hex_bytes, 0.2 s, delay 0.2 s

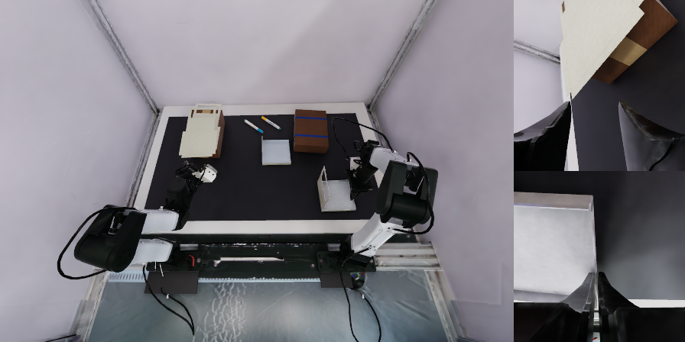R 367 827 347, -2 100 -2, 100 2 0, 2. L -286 745 446, 9 17 98, 58 79 -20, 42. Camera 855, -2 87 49, 100 3 0

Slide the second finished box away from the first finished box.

7F484B82D805806829FD4800800800800800800898
